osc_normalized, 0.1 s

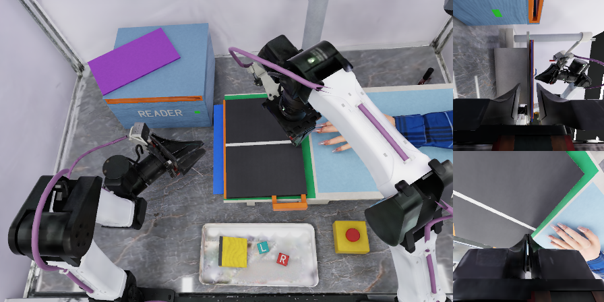R 347 -62 178, 16 11 -98, 57 -82 0, 0. L 343 161 133, 72 -69 -3, 1 -4 100, 35. Camera -4 4 835, 43 11 -89, 6 -99 -10

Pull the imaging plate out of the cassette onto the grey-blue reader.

[0.000, 0.000, 0.000, 0.002, -0.003, -0.001, 1.00, 0.000, 0.000, 0.000, 0.000, 0.000, 0.000, 0.12]
